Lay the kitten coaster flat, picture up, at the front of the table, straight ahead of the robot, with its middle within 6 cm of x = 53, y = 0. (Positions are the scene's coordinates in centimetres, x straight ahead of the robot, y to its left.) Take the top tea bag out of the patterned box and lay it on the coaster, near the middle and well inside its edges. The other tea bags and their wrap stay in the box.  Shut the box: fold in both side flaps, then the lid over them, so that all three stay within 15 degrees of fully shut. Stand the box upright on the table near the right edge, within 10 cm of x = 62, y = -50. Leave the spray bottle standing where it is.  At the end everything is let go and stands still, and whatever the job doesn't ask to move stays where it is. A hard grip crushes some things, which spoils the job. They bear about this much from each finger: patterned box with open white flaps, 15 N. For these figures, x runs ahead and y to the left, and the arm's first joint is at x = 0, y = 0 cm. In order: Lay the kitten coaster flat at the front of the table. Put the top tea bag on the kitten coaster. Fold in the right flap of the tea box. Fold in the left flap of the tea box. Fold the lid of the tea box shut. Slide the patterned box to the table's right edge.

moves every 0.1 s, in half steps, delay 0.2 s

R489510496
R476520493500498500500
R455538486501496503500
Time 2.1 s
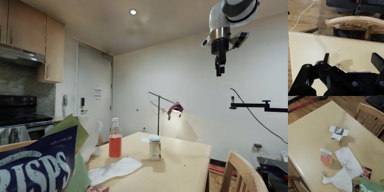C497 R596468394502600503457504410088e671397299

R433552480500494504500
R424560476500494504500
R418564473500496504500
R418564473500496507500
R417564472500496507500
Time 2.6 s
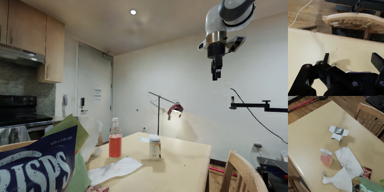C497 R587477391502600503461504408088e668396301

R436550479499498506500
R434550478499498506500
R431550479499498506500
R423558474499498506500
R437548477
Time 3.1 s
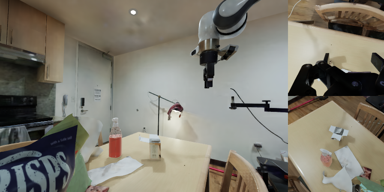C497 R575487388500600504465503407088e662394306

R434550478500498504500
R430552478499498506500
R423558474499496506500
R437548477499498506500
R434552478499498506500
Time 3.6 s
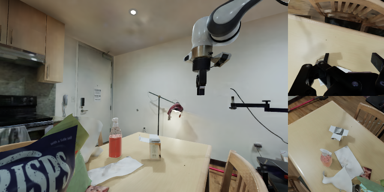C497 R564496384498600504468503405088e655393310

R430552478499498506500
R423558474499498506500
R437548477
R434552478500498504500
R429552479500498504500
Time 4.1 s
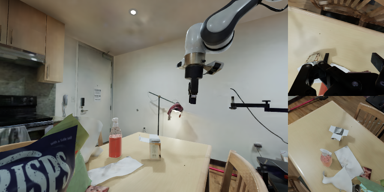C497 R553506380495600504471502404088e646392315

R421556477499496506500
R432544481
R428546484
R424548484500498504500
R416554481499498506500
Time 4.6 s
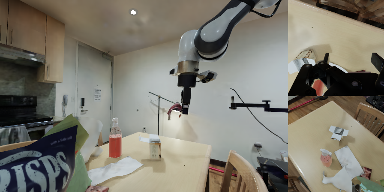C497 R543516376494600504474502403088e635393318

R428546484
R428550484498498503500
R423552485500496504500
R416558481499496506500
R428548484
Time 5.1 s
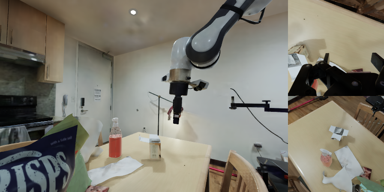C497 R532524373491600504477502403088e624395322

R427552483498496503500
R423552485500496504500
R416556481499494506500
R428548484500496504500
R427552483498496503500
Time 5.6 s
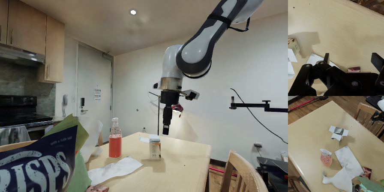C497 R521534370489599503480501402088e612400325

R424554484500496504500
R416558481499496506500
R428548484499496506500
R426552485499496506500
R421554484499496506500
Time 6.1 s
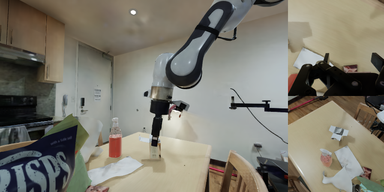C497 R510543366488599503484501401088e601406327

R416558481499494506500
R428550484500496504500
R426554485500496504500
R421556484500496504500
R413560482499496506500
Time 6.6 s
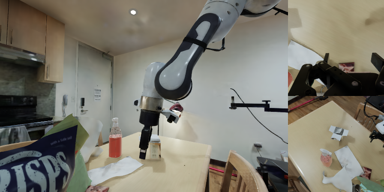C497 R499553363486599503488501401088e591414329

R427550486499498506500
R427556490499498506500
R424562495499496506500
R419568497499496506500
R429556498499496506500
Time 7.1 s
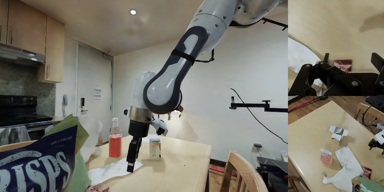C497 R488562360484599502491501400088e582423330

R432556502499496506500
R437550505500494504500
R440546507500494504500
R446542506500494504500
R455536506500494504500
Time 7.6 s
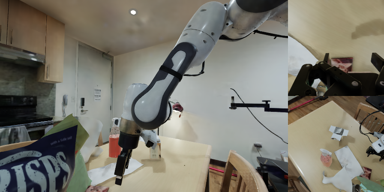C497 R479572360482598502493500400088e575434332

R463528504500494504500
R467522504501494503500
R470518504
R473516503
R474516501
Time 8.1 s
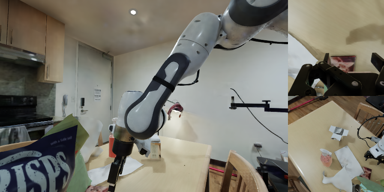C497 R474577361481598502494501400088e572441333

R477518500499494502500
R479514500
R485510498
R488506500
R491502499
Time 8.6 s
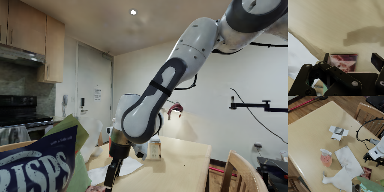C497 R471579361480598502495501400088e571444333

R494502499
R496502500
hold
hold
hold
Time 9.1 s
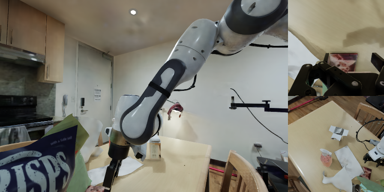C497 R470580361479598502496501400088e570445333

hold
hold
hold
hold
hold
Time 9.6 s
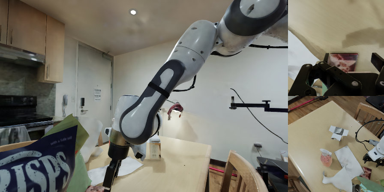C497 R470580362480598501497500400088e570446334

R493504500
R486510504
R473520510500496500500
R466528515
R468528516
R471532513
R476532509
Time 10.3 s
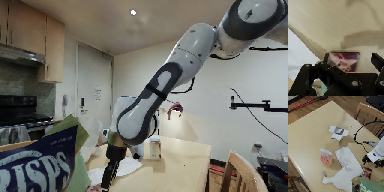C497 R467582363480598500498500400088e569449334

R481526505502498501500
R482524503
R485520503
R487520502
R490518501
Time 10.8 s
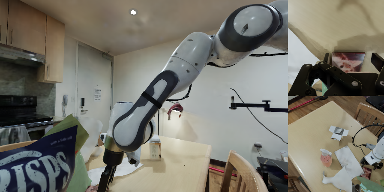C497 R464587364480598500499500400088e568456335

R492516502
R492516502
R493512500
R495508501
R496504500
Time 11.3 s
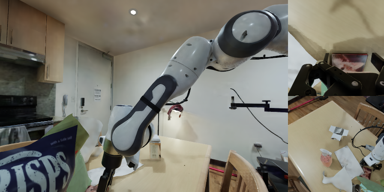C497 R463590364480598500499500400088e567459335

hold
hold
hold
R497498501500498500493
R500496500500498500493
R500496500500498500460
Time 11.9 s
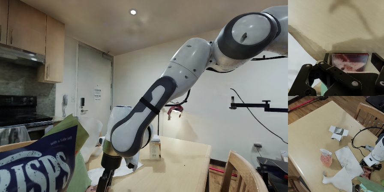C497 R463590364479598500499500400086e567460335

R502496501500500500460
R502496501500500500460
R502498501500500500460
R502498501500500500460
R502498501500500500460
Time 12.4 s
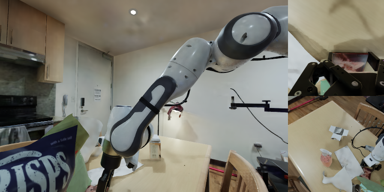C497 R462590364479598500499500400075e567459335

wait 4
R506496501
R511494502
R532492500
R551488500
R579486500
R600484498
R600484495
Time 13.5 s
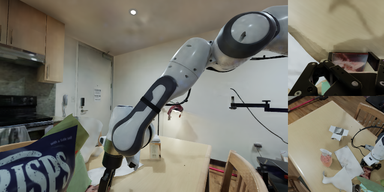C497 R465590364479598499499499400075e568457336

R607474500501494498490
R609464503503488499490
R609458508503486499490
R608452517502480501490
R609450524502474501490
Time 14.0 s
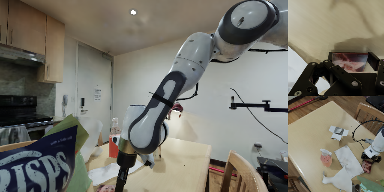C497 R480588366480598499503499400075e573447340

R603450525501472503490
R605460531501466503490
R605470531502460504490
R592478525503464502490
R592484525503462502490
